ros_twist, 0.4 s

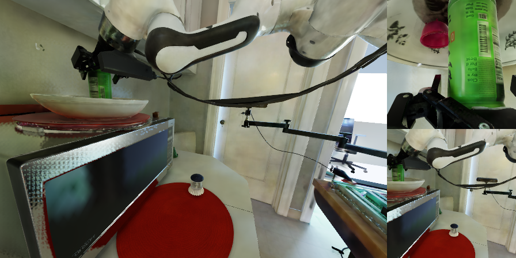R 940 58 445, 79 -23 -57, 28 96 -1, 88. Camera 478 391 400, 31 -93 -21, -94 -33 7

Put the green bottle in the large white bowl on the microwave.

twist: {linear: {x: -0.110, y: 0.030, z: 0.105}, angular: {x: 0.00, y: 0.00, z: 0.00}}
gripper: {position: 0.088}
